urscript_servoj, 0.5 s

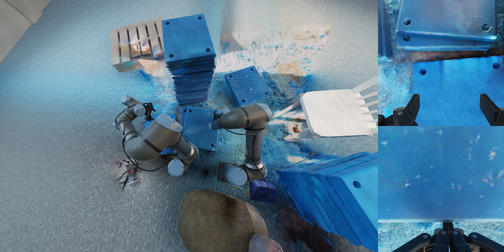R joints -70 -140 -117 -15 89 -70, 527 -166 86, 0 -1 -100, 100 0 0, 1. L joints -34 -106 -106 -73 78 142, 426 501 395, 3 -34 -94, -100 -9 0, 88. Camera 75 74 1317, 29 9 -95, 12 -99 -6
servoj([-1.2177, -2.4465, -2.0354, -0.2591, 1.5463, -1.2256]) # right
rq_move(253) # right
servoj([-0.5940, -1.8432, -1.8442, -1.2739, 1.3592, 2.4786]) # left
rq_move(0) # left

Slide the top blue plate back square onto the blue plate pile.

servoj([-1.2053, -2.4563, -2.0225, -0.2504, 1.5529, -1.2323]) # right
rq_move(255) # right
